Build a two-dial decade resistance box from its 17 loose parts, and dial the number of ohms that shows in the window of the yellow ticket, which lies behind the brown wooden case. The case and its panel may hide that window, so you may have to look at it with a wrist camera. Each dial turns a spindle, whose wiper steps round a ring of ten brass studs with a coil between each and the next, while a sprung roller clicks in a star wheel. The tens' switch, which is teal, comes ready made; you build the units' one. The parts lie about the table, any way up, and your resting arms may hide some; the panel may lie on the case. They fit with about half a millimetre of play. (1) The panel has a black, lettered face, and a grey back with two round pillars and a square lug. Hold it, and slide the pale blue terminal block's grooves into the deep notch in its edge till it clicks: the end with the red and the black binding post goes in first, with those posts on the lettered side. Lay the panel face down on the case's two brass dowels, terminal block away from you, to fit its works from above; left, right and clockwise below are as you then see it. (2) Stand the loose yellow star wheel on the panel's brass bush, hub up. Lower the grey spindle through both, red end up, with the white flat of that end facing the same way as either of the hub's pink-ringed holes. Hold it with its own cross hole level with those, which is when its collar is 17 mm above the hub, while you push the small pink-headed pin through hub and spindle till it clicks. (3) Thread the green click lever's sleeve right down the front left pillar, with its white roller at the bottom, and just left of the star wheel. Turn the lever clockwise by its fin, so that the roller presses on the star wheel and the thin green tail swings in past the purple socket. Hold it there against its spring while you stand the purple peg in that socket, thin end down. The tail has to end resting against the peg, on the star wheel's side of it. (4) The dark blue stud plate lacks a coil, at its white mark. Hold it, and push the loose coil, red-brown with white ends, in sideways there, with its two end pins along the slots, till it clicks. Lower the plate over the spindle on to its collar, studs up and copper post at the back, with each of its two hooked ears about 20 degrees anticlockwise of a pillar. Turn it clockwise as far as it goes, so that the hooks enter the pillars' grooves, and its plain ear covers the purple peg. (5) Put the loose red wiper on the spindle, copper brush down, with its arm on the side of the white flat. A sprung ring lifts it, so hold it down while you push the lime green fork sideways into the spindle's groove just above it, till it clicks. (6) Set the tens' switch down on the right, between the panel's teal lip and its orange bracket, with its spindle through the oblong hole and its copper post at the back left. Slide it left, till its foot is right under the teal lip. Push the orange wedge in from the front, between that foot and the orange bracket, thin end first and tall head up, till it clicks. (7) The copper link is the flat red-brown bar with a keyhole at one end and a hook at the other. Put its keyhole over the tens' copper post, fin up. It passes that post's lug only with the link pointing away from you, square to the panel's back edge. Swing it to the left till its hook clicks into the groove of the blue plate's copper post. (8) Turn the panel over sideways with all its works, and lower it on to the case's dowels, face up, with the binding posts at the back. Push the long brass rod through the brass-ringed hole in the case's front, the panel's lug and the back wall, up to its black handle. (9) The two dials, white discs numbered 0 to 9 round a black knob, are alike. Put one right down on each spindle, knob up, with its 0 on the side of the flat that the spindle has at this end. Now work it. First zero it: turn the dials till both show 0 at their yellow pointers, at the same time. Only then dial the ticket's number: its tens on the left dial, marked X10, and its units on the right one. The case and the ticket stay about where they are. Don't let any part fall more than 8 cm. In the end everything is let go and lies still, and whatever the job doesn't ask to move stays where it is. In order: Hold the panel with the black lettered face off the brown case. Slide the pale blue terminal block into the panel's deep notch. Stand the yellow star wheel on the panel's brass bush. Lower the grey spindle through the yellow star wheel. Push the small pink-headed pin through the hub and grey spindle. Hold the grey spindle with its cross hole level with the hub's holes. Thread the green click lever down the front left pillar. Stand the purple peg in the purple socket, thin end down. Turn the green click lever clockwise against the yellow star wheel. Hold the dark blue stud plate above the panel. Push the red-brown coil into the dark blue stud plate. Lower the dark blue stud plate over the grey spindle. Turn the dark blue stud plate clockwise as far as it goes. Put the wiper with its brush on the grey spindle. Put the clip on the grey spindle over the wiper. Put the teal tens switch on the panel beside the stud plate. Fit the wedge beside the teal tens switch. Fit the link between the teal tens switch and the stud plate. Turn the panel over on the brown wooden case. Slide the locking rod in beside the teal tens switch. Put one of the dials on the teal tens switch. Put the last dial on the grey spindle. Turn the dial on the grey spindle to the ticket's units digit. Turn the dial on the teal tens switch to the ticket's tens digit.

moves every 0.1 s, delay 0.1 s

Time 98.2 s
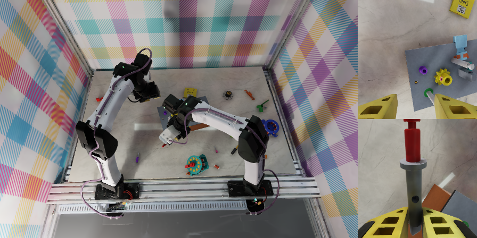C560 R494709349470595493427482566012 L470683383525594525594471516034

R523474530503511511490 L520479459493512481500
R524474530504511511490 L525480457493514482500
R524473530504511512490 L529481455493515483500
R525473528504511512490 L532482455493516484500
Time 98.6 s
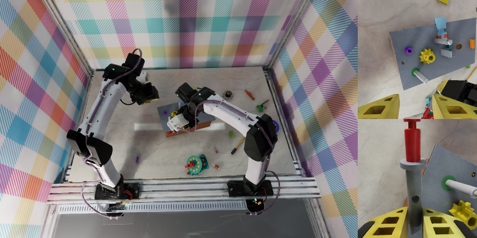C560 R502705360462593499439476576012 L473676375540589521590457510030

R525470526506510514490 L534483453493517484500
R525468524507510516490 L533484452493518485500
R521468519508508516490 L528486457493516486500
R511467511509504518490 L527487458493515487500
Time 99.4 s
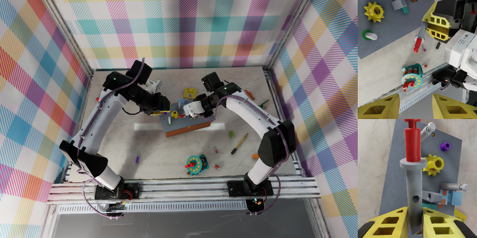C560 R514696371443581511460461583012 L488667355560580505580441490030

R487478489508494512490 L518505487496506493500
R487477489509494512490 L517504492497504493500
R486477489509494512490 L515502496498502493500
R487479488508494510490 L514503495497501494500
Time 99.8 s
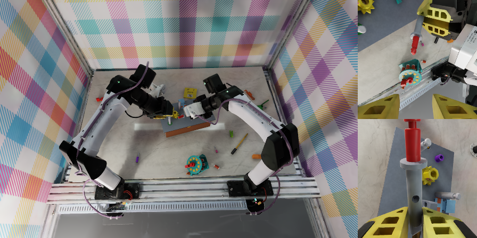C560 R512694369436576511461455580012 L491670352561579502579440487030

R489478489508494510490 L512500495497501494500
R490478490508495509490 L509497496498501494500
R491480489508495509490 L507497496498501494500
R492481491507496508490 L506497495497501495500
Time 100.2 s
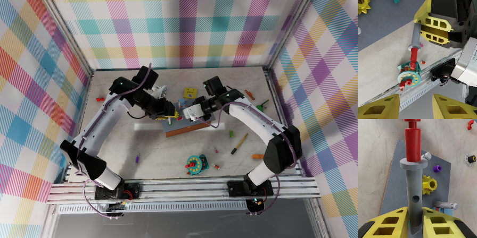C560 R510692367431572510460451577012 L493671352562579502578439487030

R493481491507496508490 L506497495497501495500
R493481491507496508490 L506497495497501495500
R494482491507496507490 L506497496497501496500
R494482493506496506490 L504498496498501497500
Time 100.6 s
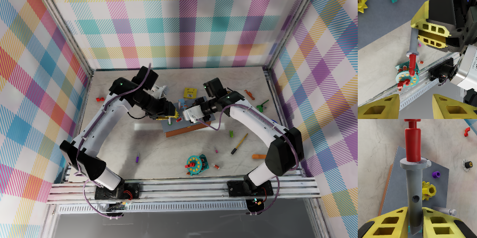C560 R508692365428569510460448576012 L494671352564577501577437488030

R495483495506497505490 L503498498
R496484496506498505490 L502499499
R497484496506498505490
R497484496506498505490
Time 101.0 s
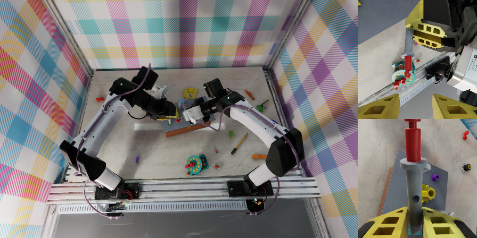C560 R508691364427568510460447575012 L494670351565576499575435488030

R497486496505498504490
R498491498503499503490
R499498499
hold
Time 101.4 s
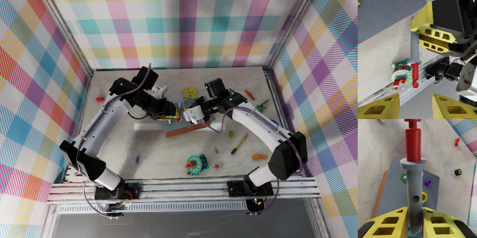C560 R507687363424564511461442572012 L494670351565576499575435488030

hold
hold
hold
L503505500
L507510499
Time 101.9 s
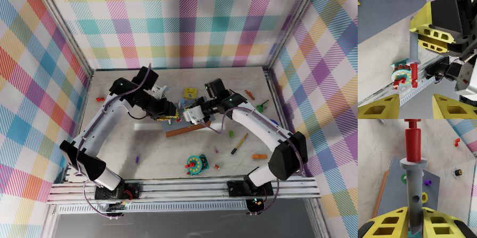C560 R507687363424564511461442572012 L495670351565576499575435488030

L510515499
L511515501
L509512503
L507508505
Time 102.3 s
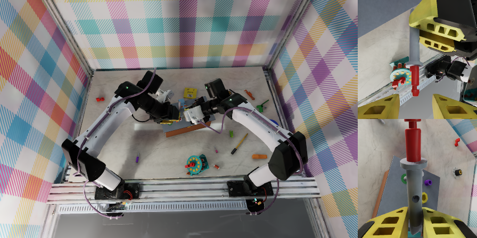C560 R507687363424564511461442572012 L498675349565576496575435488030

L505506505503498500500
L505505505503498500500
L504506505
L503505505
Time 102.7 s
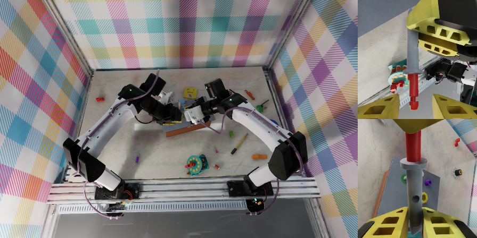C560 R507687363424564511461442572012 L500677349566575497575435488030

L503505505502498501494
L503505505502499501494
L502505504
L500505504
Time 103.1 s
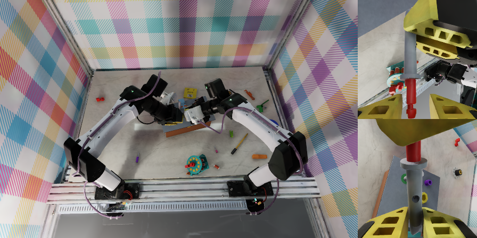C560 R507687363424564511461442572012 L501678349566575497574434487025

L499505504
L499504504
L499503504
L499503504
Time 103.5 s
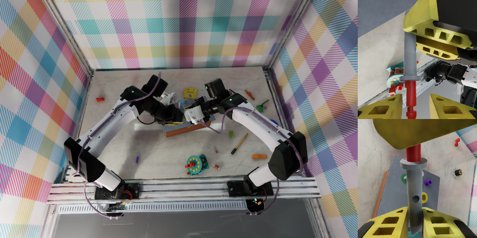C560 R507687363424564511461442572012 L502679349566575498574434487025

L499503504
L499503503
L500502502
L500502501
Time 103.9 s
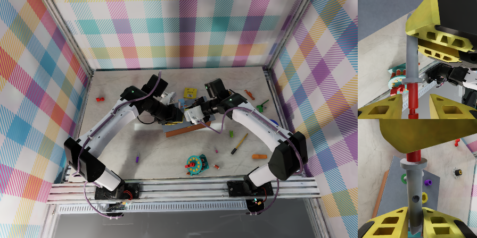C560 R507687363424564511461442572012 L501679350565576499575435487025

L500502501
hold
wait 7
L500501500499500501476
L500501500499500501476
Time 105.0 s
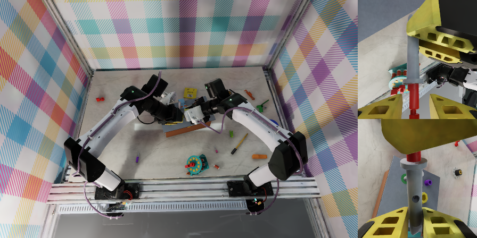C560 R507687363424564511461442572012 L501679350565576499575435487017

L500501500499500501492
L501501500499500500494
L501501500499500500494
L501500500499500500494
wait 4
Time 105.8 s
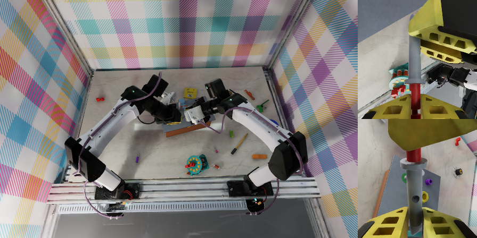C560 R507688363425565511461442572012 L501679351565576499576436487007

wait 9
R499499500500500500514
R499499500500500500513
R499499500500500500511
L499498499
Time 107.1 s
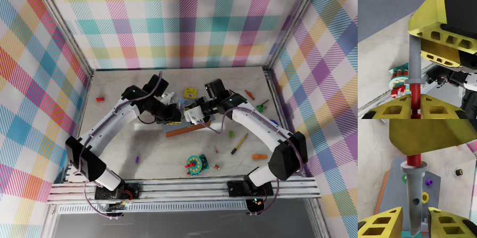C560 R507688363425565511461442572024 L501680351564576498576436488007

R501499502 L499498499
R501499502 L499498499
R505496502 L499498499
R510493502501501500500 L499498499
R517488500 L499498499
R523484496 L499498499
R526480493 L499498499
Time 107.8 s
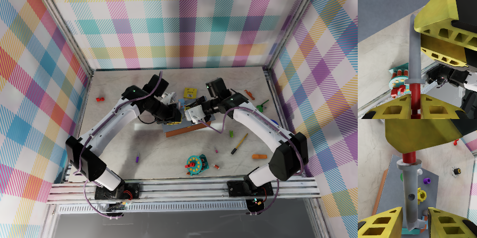C560 R509686364425564513462441572024 L501680351564576498576436489007

R526479490 L499498499
R518488489498498499500 L500498499
R511497490497498498500 L500498499
R506503491496497498500 L500498499
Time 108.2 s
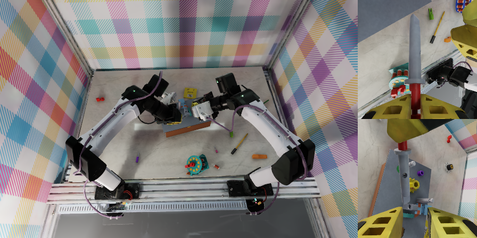C560 R515679364424564515463439570024 L501680351564576498576436489007

R504504493497498499500 L499498499
R503503495497498499500 L499498499
R503503496 L500498499
R503503496
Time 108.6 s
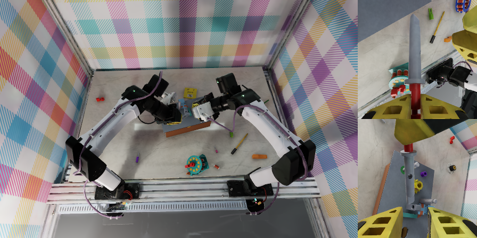C560 R516679362425564513462441571024 L501680351565576498576436489007

R502502498
hold
hold
hold
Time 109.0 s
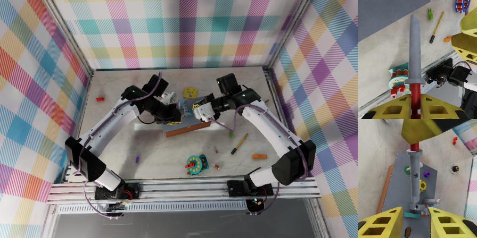C560 R516679361425565511461442572024 L501679351565576499576436488007

hold
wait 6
R505503503498502501500 L499499502504502501494
R511505505496504502500 L499499505507505502494
R520508507492508504500 L499497508514508504494
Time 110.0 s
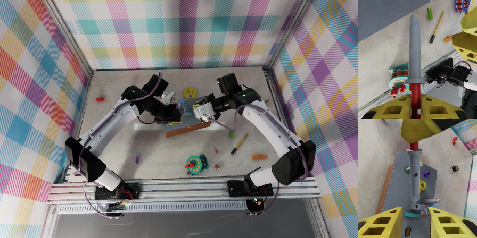C560 R517679362425565512462442572024 L501679351565576499575436487007

R525513507488510505500 L498497511519511506494
R531517504484512507500 L497497515523514509494
R533518502482513509500 L496498517526515511494
R533517499481514511500 L495498519528516513494
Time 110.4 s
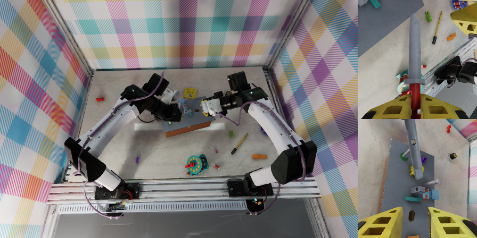C560 R526681368423562516474447581024 L501677352563578504574442468007

R532514496481514512500 L495502520528517514494
R531511493482514513500 L494502522528517516494
R530508492483514515500 L494501523528517517494
R529506490483514516500 L495501524527517518494
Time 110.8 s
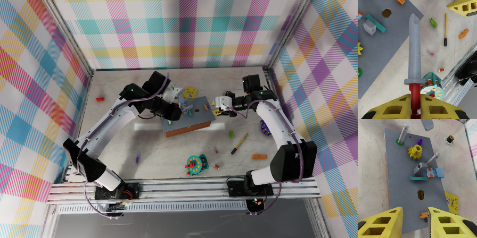C560 R539686371421557520494459591024 L500674355557581515571461441007

R528505490484514516500 L495503524526517519494
R526503489485514517500 L495506525525517521494
R525503488486514517500 L494507525524517522494
R522502487487513517500 L494507525523518523494
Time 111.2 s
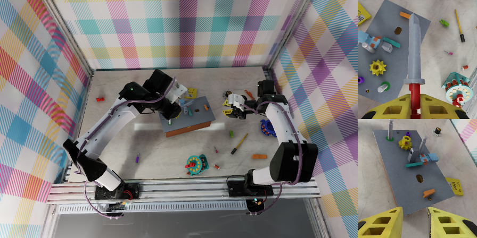C560 R551688372417549527515473595024 L499670358550583526561488422007

R519501488489512516500 L494507525523518524494
R515500488490510515500 L494508525522518525494
R513500488491509514500 L494509524521517526494
R511499489493508513500 L494510524519517528494
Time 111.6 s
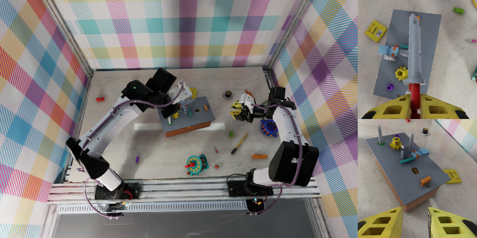C560 R559688372416541535531485594024 L498669362541584535544516412007

R509500488493507512500 L493511524518517528494
R507500489494506511500 L493512524517517529494
R505500489495505510500 L492513523516517530494
R503500489495504510500 L493513522515517531494
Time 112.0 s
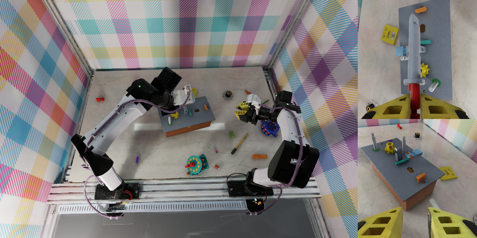C560 R565688371416535540540492591024 L497669366530586543520538410007

R502500489495504509500 L494513522514517532494
R499500490496503507500 L493515521512517533494
R497501490497501505500 L492516521511517533494
R495501491498500504500 L492517520510517534494
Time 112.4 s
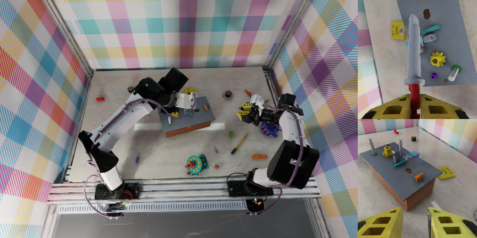C560 R567688371416532543545497589024 L496671370517586549491551414007

R495501492498500503500 L492517519509516535494
R495501492498500503500 L493516519508516535494
R496502492498500503500 L493517518507516535494
R496501494 L491517518506516536494
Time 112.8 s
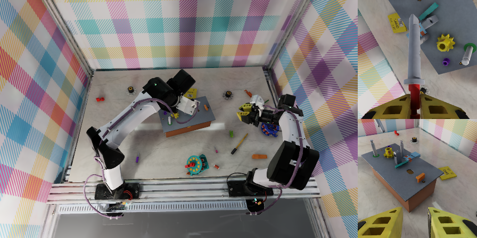C560 R566688370415531543545498589024 L496673373504585553461550423007

R498501497 L492516517505516536494
R499500498 L492515516504516536494
L493514515504516536494
L492513514503514534494
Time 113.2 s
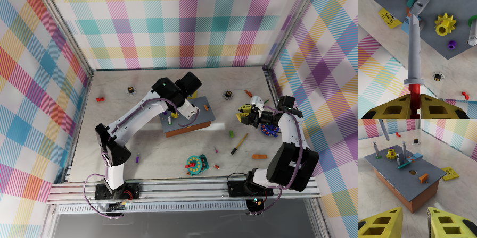C560 R566688369415530543545500589024 L495676376491582557435539434007

L493512513503513532494
L493512512502511529494
L493512511502509528494
L494512511502508525494
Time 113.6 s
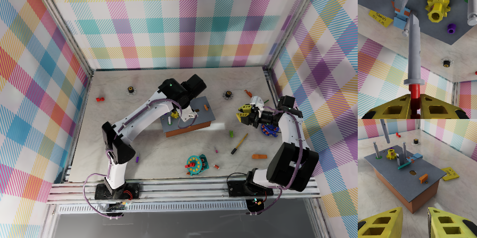C560 R566688369415530543545500589024 L495677378482578560419524446007

L494513510502507523494
L494514509501505521494
L495517509501504520494
L496522508501502517494
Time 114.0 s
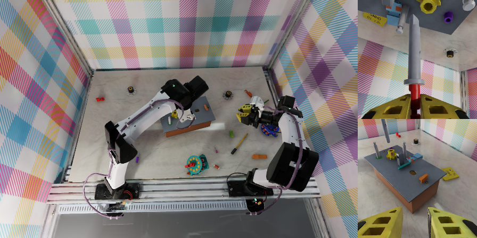C560 R566688369415530543545500589024 L494677379478575563413513453007

L496526507501501515494
L495524507501499513494
L496517507502499510494
L498511508503499508494
